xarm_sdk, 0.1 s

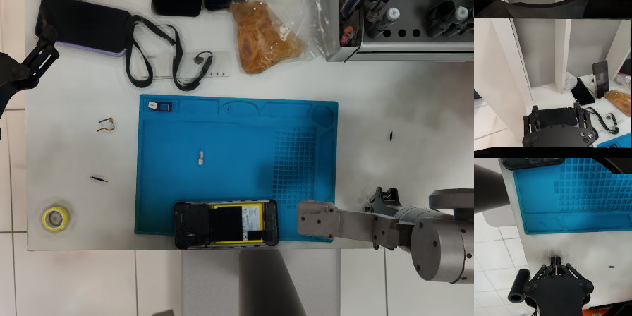R 214 -146 9, -1 0 -100, 100 -5 -1, 2. L 463 326 160, 92 -26 -29, -26 -96 4, 72. Camera 306 60 618, -1 1 -100, -1 -100 -1
right.set_servo_cartesian([214.4, -146.0, 8.7, -179.5, -0.1, 87.3])
right.set_gripper_position(28)
left.set_servo_cartesian([462.5, 325.7, 160.0, 172.3, -73.3, -7.7])
left.set_gripper_position(850)

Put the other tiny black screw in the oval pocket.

right.set_servo_cartesian([216.3, -146.5, 23.4, -179.9, 0.0, 87.3])
right.set_gripper_position(0)
